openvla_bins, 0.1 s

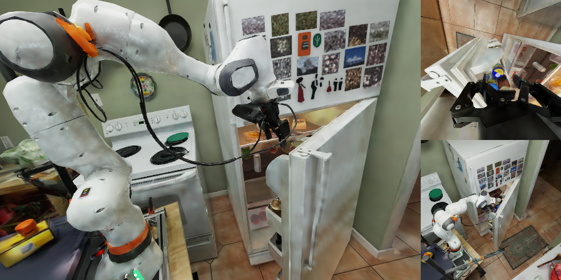R 240 6 580, 39 83 41, -28 -32 90, 76. Camera 439, -16 -92 -36

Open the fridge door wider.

132 127 132 129 130 131 219
